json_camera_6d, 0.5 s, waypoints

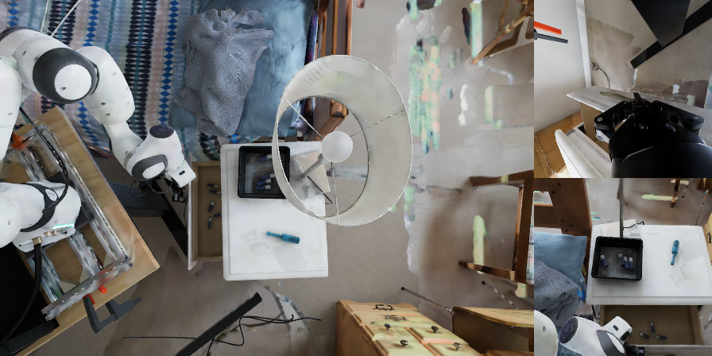R -316 80 1260, -2 64 77, -2 -77 64, 1. Camera 1230, 0 -11 -99
{"arm": {"position": [-0.316, 0.080, 1.260], "rotation": [-1.000, 0.007, -0.027, -0.023, -0.767, 0.642], "gripper": 0.001}}

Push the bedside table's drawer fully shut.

{"arm": {"position": [-0.221, 0.077, 1.274], "rotation": [-0.958, 0.055, 0.280, 0.133, -0.783, 0.607], "gripper": 0.000}}
